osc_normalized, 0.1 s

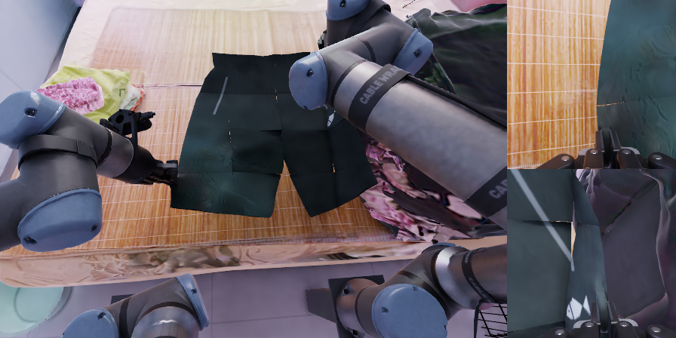R 539 -286 250, 14 -32 -94, -1 -95 32, 10. L 321 181 228, 13 -29 -95, 1 -96 29, 9. Camera 77 7 754, 45 -5 -89, -7 -100 2

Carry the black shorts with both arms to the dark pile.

[0.000, -0.002, -0.004, -0.005, 0.000, 0.000, 1.00, 0.000, -0.010, -0.023, -0.017, 0.000, 0.000, 1.00]
